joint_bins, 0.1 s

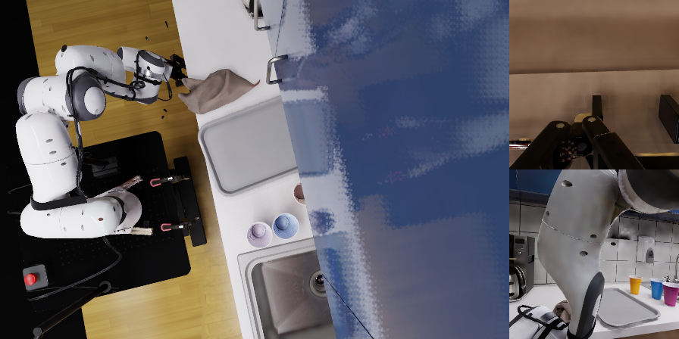R joints 77 59 -17 -101 -69 158 135, 359 529 39, 59 -2 -80, 4 100 1, 50. Camera 515 -38 1362, 2 6 -100, 97 -23 0

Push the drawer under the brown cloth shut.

127 129 128 129 128 128 128 145
